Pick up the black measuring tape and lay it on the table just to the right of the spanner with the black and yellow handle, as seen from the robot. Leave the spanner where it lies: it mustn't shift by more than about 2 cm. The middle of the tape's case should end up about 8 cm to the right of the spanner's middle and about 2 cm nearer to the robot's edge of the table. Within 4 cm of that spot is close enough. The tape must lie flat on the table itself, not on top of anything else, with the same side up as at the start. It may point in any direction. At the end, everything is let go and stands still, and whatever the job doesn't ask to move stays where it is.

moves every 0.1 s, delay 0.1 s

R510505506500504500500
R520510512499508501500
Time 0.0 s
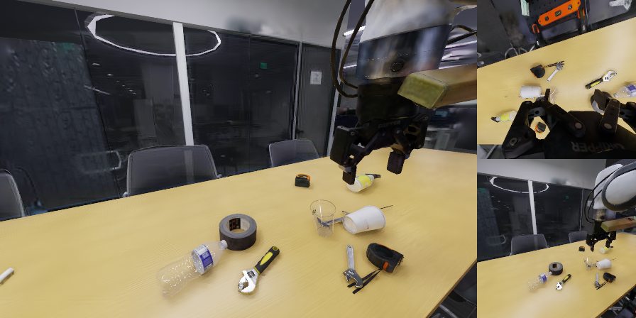C517 R560537325513598512402515485085e615450216

R539521524498519502500
R554530535498528503500
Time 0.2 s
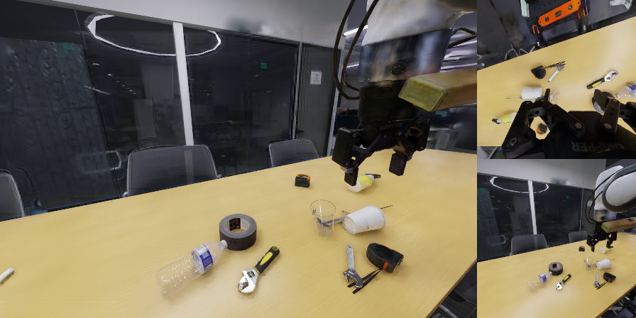C517 R563539326513599510401514490085e614450216

R563541541497539505500
R566548543497546506500
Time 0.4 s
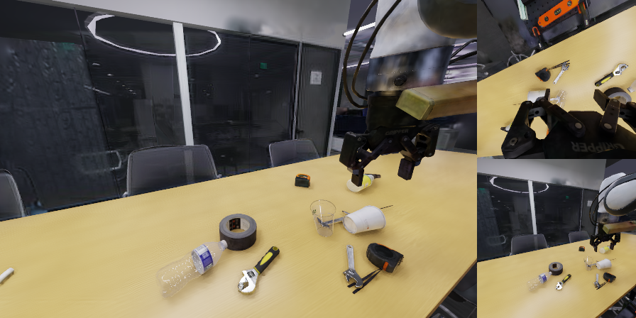C517 R572543332511599508401511507085e610448219

R562557541497550506500
R558562539497553506500
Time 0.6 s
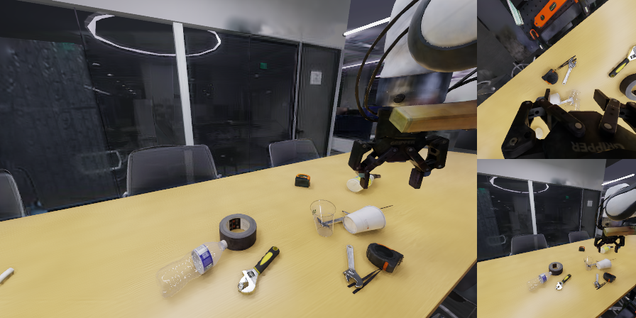C517 R583551338509600504405507531085e606446225

R549570535498552507500
R543576531499550507500
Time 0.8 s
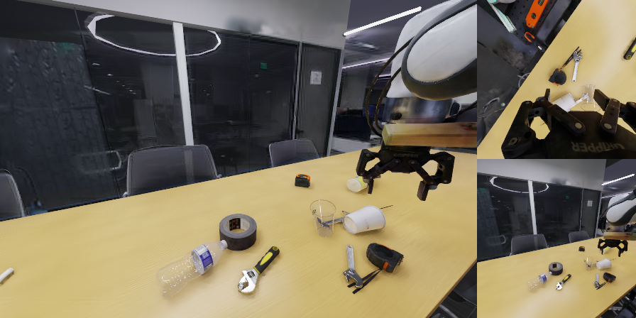C517 R591560343507600502416504555085e604443234

R532581525499543507500
R523583519499537506500
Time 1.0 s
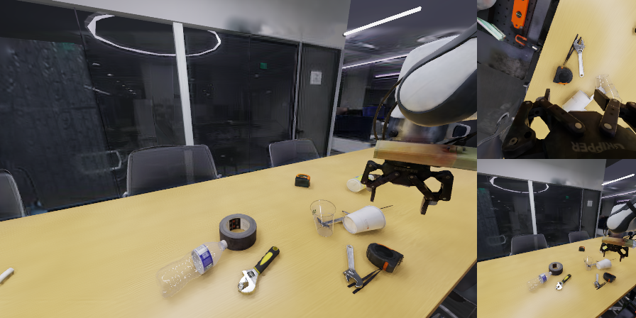C517 R597571347504600501431502572085e603441245

R512572513499524504500
R506559508498514503500
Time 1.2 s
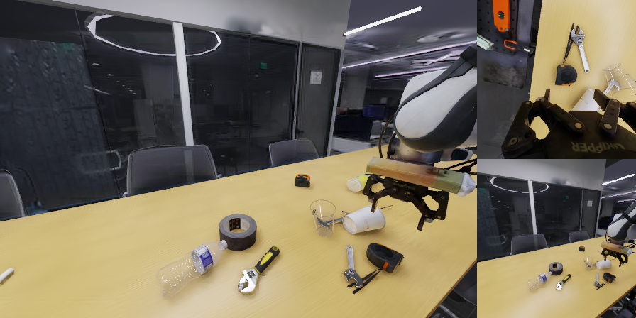C517 R600580348502600501440500580085e603441254

R502537506499507501500
R502519506499504500500
